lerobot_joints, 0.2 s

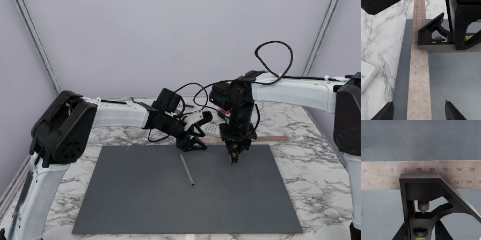R joints 40 119 100 -72 0 40, 304 -145 101, -1 0 -100, -1 -100 0, 29. L joints -40 131 96 -12 39 34, 362 -51 90, 0 -82 -57, -100 0 -1, 56. Camera -186 36 656, 76 -2 -65, -3 -100 -1
{"right_j1.pos": 40.3, "right_j2.pos": 118.6, "right_j3.pos": 99.7, "right_j4.pos": -71.6, "right_j5.pos": -0.4, "right_j6.pos": 40.1, "right_grip.pos": 30, "left_j1.pos": -40.3, "left_j2.pos": 130.8, "left_j3.pos": 95.6, "left_j4.pos": -11.9, "left_j5.pos": 38.6, "left_j6.pos": 33.7, "left_grip.pos": 59}

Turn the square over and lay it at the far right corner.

{"right_j1.pos": 40.3, "right_j2.pos": 118.6, "right_j3.pos": 99.7, "right_j4.pos": -71.6, "right_j5.pos": -0.4, "right_j6.pos": 40.1, "right_grip.pos": 0, "left_j1.pos": -40.3, "left_j2.pos": 130.8, "left_j3.pos": 95.6, "left_j4.pos": -11.9, "left_j5.pos": 38.6, "left_j6.pos": 33.7, "left_grip.pos": 17}
